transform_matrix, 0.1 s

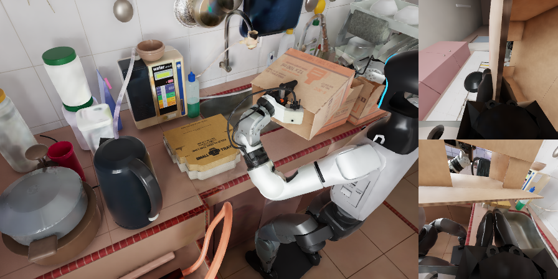R 280 -118 260, 29 93 -22, 95 -25 21, 0. L 244 91 355, 14 -97 21, 2 -20 -98, 3. Camera -125 648 747, 58 -43 -69, -59 -81 0
right matrix: -0.141 0.947 0.289 0.280 0.265 -0.246 0.932 -0.118 0.954 0.208 -0.216 0.260; gripper: 0.000
left matrix: -0.990 0.024 0.139 0.244 -0.141 -0.204 -0.969 0.091 0.005 -0.979 0.206 0.355; gripper: 0.003

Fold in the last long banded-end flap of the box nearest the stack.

right matrix: -0.132 0.948 0.289 0.275 0.264 -0.247 0.932 -0.096 0.955 0.200 -0.218 0.303
left matrix: -0.989 0.025 0.149 0.245 -0.150 -0.202 -0.968 0.092 0.006 -0.979 0.204 0.356; gripper: 0.000
